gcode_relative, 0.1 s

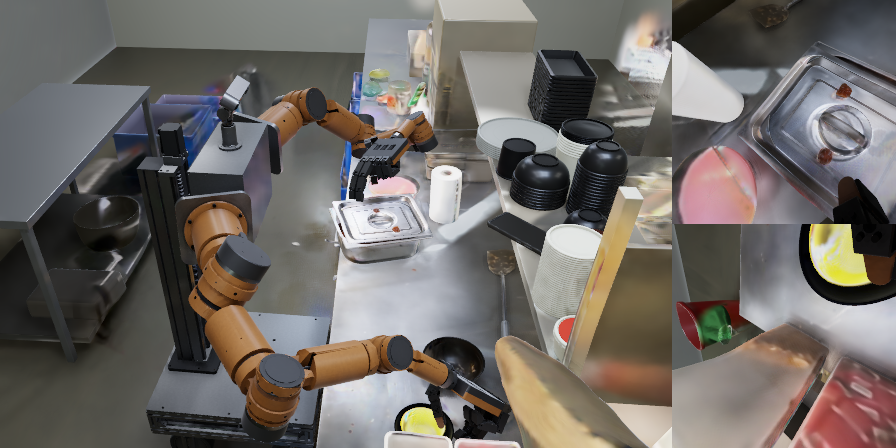R 702 -618 97, -42 -36 -83, -88 37 29, 38, tips -95 -77 146, -95 -114 150, -72 -132 148, -37 -90 43, -19 -109 34. L 462 288 237, 7 2 -100, 13 -99 -1, 151, tips -94 47 167, -184 208 115, -159 232 112, -37 90 43, -19 109 34. Base. Camera 518 -1544 1324, -9 82 -56, 99 11 0

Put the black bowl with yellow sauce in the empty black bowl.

T1 G91 G1 X4.5 Y-0.3 Z-6.6 A0.3 B-0.2 C0.8 S32.1
T1 M100 (thumb) -0.3 -1.1 -1.1
T1 M100 (index) 3.2 4.4 -1.5
T1 M100 (middle) 3.2 4.6 -1.2
M100 (base) 0.0 0.0 0.1
